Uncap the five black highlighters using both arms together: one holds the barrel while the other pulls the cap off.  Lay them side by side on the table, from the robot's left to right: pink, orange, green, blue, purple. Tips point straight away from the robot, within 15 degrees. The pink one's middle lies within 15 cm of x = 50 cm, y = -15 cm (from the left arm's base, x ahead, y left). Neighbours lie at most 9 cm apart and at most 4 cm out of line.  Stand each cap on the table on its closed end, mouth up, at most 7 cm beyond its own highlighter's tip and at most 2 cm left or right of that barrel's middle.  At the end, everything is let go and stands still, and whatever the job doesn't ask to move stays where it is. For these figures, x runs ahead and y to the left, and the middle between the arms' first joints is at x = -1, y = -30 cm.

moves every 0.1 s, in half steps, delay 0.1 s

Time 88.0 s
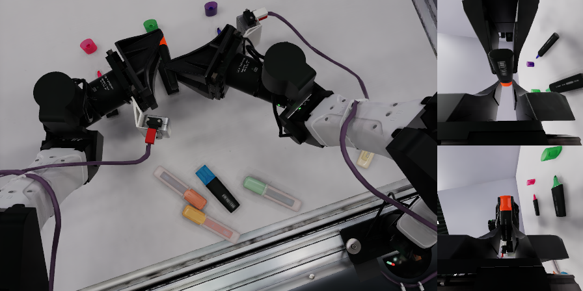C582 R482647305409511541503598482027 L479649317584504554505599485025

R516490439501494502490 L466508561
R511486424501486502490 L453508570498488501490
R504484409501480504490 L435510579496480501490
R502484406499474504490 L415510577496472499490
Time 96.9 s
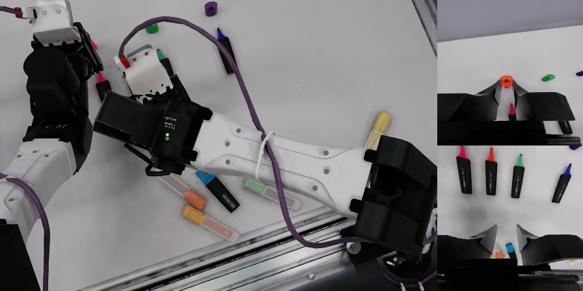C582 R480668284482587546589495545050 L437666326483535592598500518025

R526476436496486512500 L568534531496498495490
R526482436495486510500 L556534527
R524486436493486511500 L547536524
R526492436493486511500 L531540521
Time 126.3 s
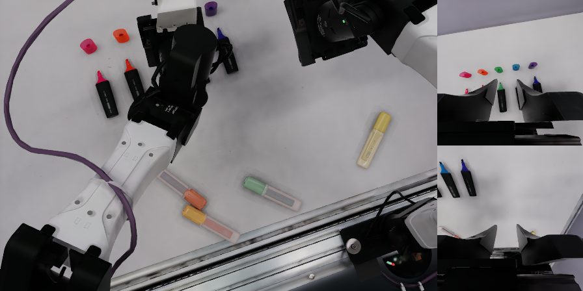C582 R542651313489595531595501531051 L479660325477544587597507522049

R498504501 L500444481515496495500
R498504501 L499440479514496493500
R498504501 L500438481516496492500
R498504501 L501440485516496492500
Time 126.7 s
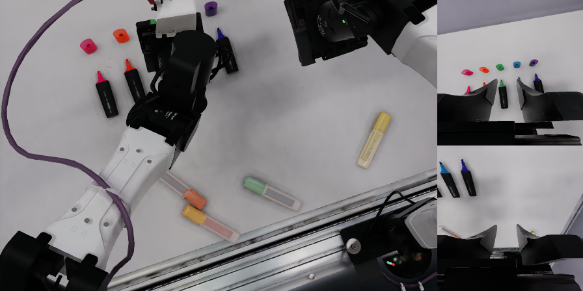C582 R542651313489595531595501531051 L479659322477544587597507522049

R498504501 L500446489514496493500
R498504501 L501450491514496493500
R498504501 L502454493514496493500
L502454493514496493500
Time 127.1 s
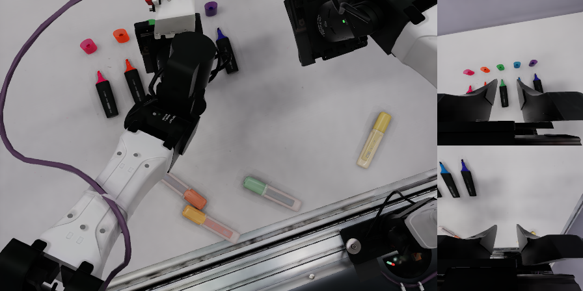C582 R542651313489595531595501531051 L479658322477543587597507522049

L502454495513496493500
L502462499511496496500
L499478503508498497500
hold
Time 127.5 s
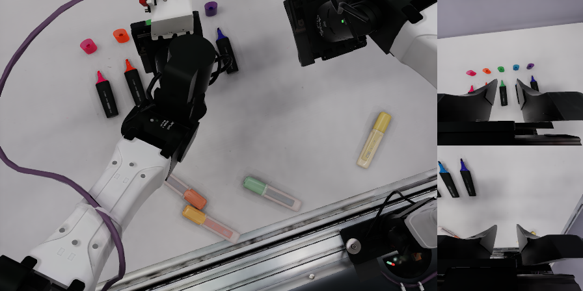C582 R542651313489595530595501531051 L479650321477538590597502524049

L498512501
L497514499
L497512499
L498512501
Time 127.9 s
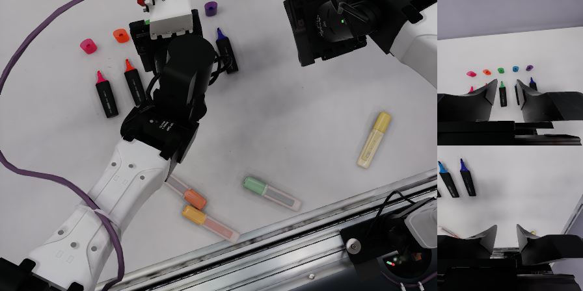C582 R542651313489595530595501531051 L479650321477538590597502524049

L498510501
L500510500
L500510500
L500510500
L500510500
L500508500
L500508500
L500508500
L500508500
L498508501
L500508500
L500508500
L502508499
L500504500
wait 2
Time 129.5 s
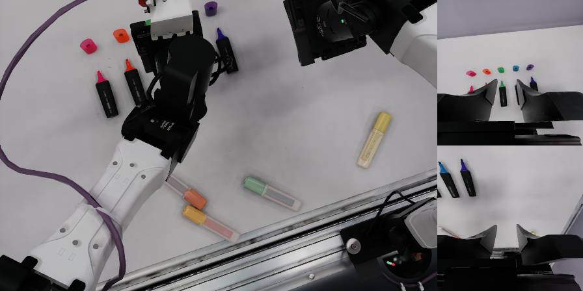C582 R542651313489595530595501531051 L479651321477538590597502524049

hold
hold
hold
hold
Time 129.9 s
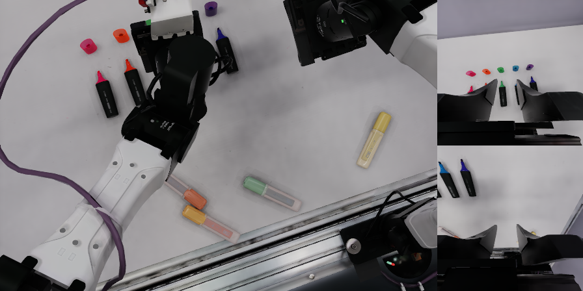C582 R542651313489595530595501531051 L479651321477538590597502524049

hold
hold
hold
hold
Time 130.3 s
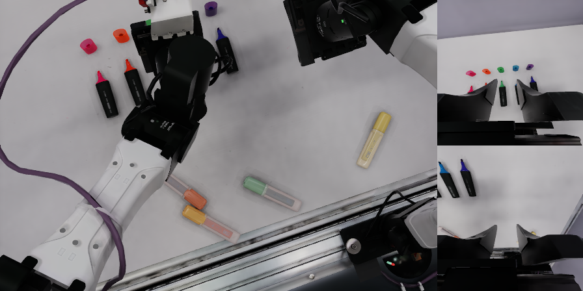C582 R542651313489595530595501531051 L479652321477538589597503524049

hold
hold
hold
hold
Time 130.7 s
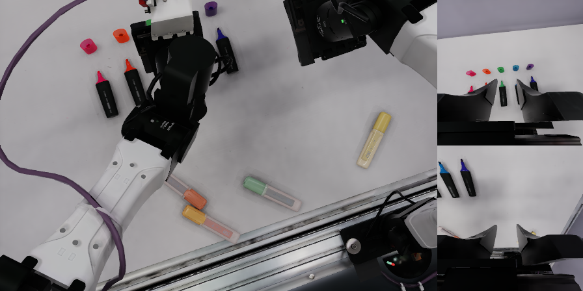C582 R542651313489595530595501531051 L479652321477539589597503524049

done
